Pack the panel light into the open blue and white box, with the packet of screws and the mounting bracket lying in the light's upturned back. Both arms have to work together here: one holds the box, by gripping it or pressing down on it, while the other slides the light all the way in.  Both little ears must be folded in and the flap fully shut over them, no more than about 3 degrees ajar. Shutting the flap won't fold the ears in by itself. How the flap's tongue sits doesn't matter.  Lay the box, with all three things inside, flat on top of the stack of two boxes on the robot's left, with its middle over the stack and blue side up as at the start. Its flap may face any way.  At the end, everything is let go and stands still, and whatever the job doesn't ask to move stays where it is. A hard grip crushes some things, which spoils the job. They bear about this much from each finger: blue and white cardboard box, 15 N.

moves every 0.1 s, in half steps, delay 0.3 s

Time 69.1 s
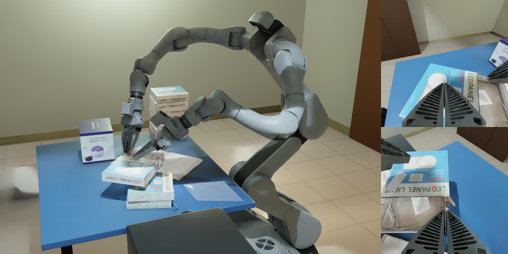C520 R429684676488584447404503526002e483585786 L441673638420560499499500600000e589629622

R520498486501492503498 L526500499501502503500
R519498488501492503498 L524500498
R514498490499492502498 L520500499
R510498495500494500498 L515496499
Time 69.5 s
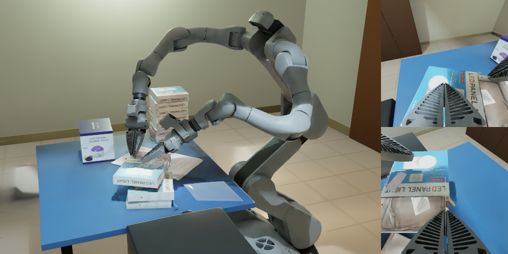C520 R435685672492584446402503519002e483585784 L449674635419559499499500600000e599627620

R508498495 L510496502501500503500
R508500496501496503498 L509496505
R505500498 L509496505
R505498498501496503498 L508494503
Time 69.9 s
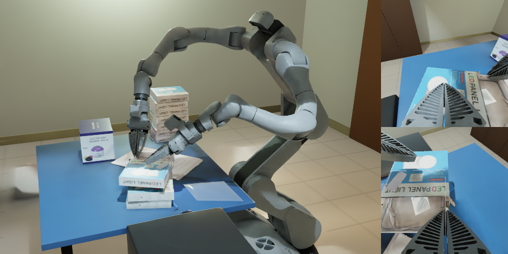C520 R439685670495584446401503515002e483585784 L453675633419559499499501600000e604626619

R503496497 L508494503
R503498497e500506500 L505494504
Re500508500 L500494506
R499502504 L497494508
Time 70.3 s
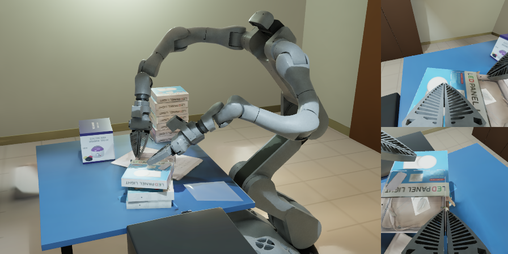C520 R440685669495584446401503513002e483585783 L455675632419558498499501600000e606626619

R498502506 L497492508
L497492508
L497494508
L498494506
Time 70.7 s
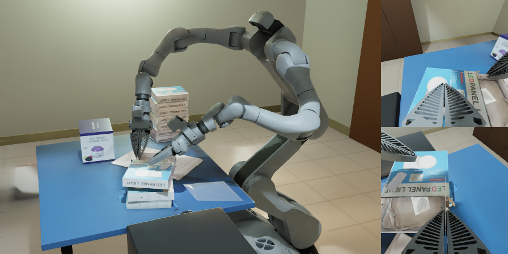C520 R441685669495584446401502512002e483585783 L455675632419558498499501600000e607625619

L499496504
hold
hold
hold
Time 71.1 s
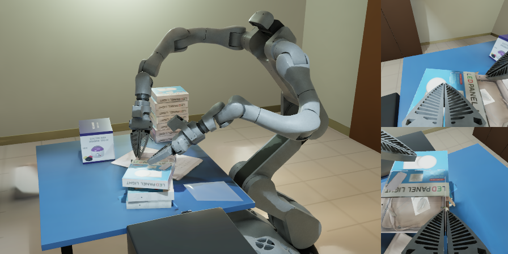C520 R440685669495584446401502512002e483585783 L455674633418558499499500600000e607625619

R502510501501498498498 L500518500
R504518501 L500534500
R504520501503500499498 L501536496
R506520502 L502528494
R502520505 L502526494499500502500
R504520506 L502526494
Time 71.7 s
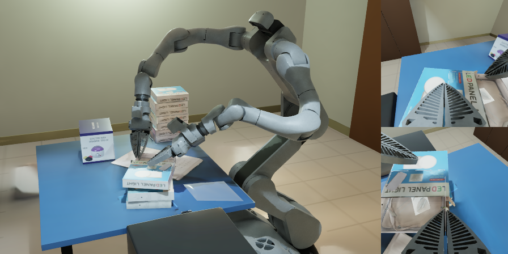C520 R440686669496584446401503512002e483586783 L455677634418557500500499600000e608626619

R503518503502500501498 L504524495
R503516503 L502518494
R503512503 L502514494
R501510503 L500514494
